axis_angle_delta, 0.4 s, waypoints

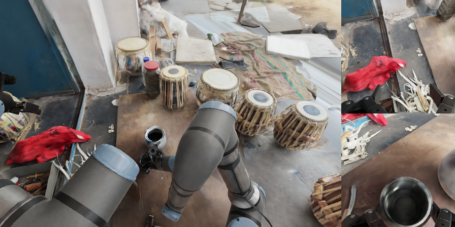R 377 86 34, 41 57 -71, 81 -58 -1, 78. L 381 528 420, 49 -2 -87, -2 -100 2, 87. Camera -106 -54 938, 69 1 -72, 2 -100 1

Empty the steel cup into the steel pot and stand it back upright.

right position: -0.2 0.1 -0.4; rotation: 0.09 -0.79 0.61 0.6; gripper: 3.8
